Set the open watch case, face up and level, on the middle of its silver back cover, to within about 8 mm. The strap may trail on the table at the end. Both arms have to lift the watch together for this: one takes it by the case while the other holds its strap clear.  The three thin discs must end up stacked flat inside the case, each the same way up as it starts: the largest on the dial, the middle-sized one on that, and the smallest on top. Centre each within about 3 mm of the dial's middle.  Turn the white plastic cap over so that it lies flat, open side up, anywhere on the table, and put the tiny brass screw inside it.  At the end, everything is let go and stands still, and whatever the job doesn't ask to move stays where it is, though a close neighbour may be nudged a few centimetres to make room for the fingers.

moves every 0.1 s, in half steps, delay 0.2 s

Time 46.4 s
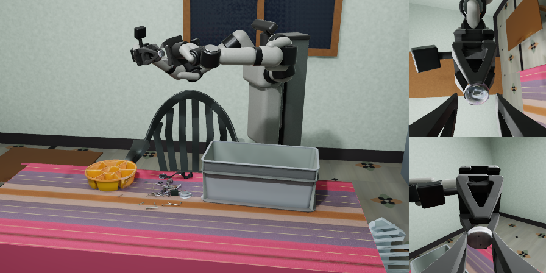C520 R465567664566483427428514432025e490605761 L465568663434522572525597494039e575565643

L498504506
L498502504
hold
hold
hold
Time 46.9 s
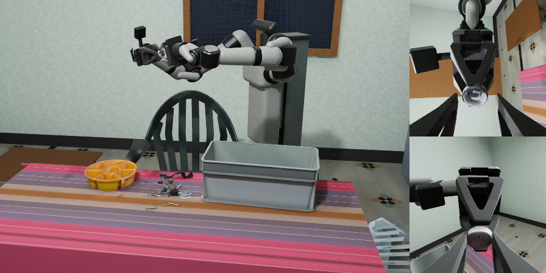C520 R465567664566483427428514432025e490605761 L464569664434522572525597493039e575565643

hold
L498500500
L494498500
L492496502
L492496502
L492496498
L492494496
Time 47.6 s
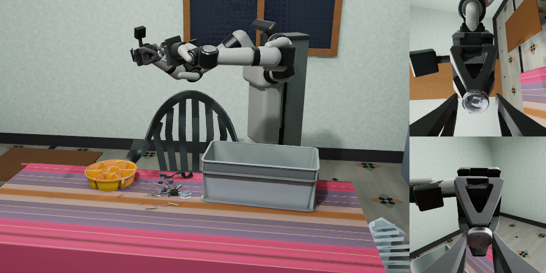C520 R465567664566483427428514432025e490605761 L463569665435522573525596493039e574566643

L494494498
L498496498
L500496496
L500494496
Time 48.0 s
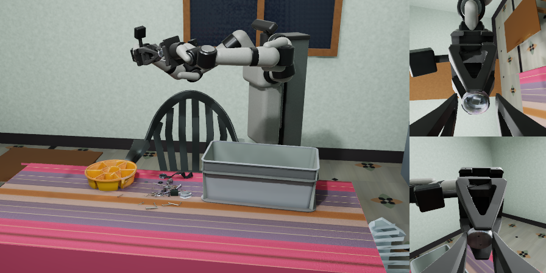C520 R465567664566483427428514432025e490605761 L462569666435523573526596493039e573566643

L500494496
L500496496
L500498496
hold
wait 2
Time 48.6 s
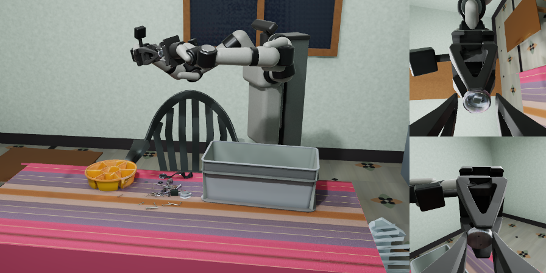C520 R465567664566483427428514432025e490605761 L462569665435523573526596493039e573566643

L500500500500500500478
L500500500500500500478
L500500500500500500489
L500498500500500500493
L500498500500500500493
